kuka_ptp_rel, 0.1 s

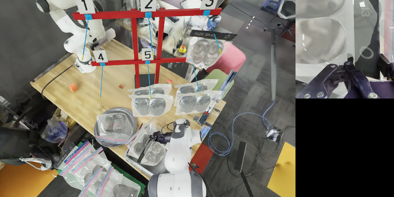R joints 16 31 -37 -121 86 106 -48, 589 6 170, 30 78 -54, 32 45 83, 45. Camera 190 140 1439, 49 -12 -86, -22 -98 1

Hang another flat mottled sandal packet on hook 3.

PTP_REL {A1 0.00, A2 -0.05, A3 0.00, A4 -0.01, A5 -0.05, A6 -0.02, A7 0.04}
GRIP(4.6)
